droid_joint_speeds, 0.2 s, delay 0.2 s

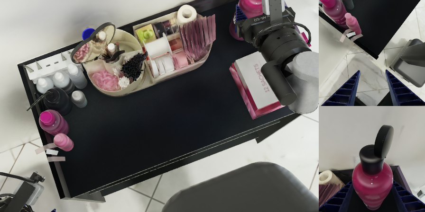R joints -22 -65 42 -107 13 42 -2, 514 -341 161, 90 -7 -43, -8 -100 0, 71. L joints -1 108 -38 -136 61 19 86, 242 278 145, 30 -37 -88, -78 -63 0, 55. Camera 142 40 1140, 21 -8 -97, -36 -93 0

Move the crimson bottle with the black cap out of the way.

[0.00, 0.00, 0.00, 0.02, 0.00, -0.02, 0.02, 0.57, 0.00, 0.00, 0.00, 0.00, 0.00, 0.00, 0.00, 0.46]
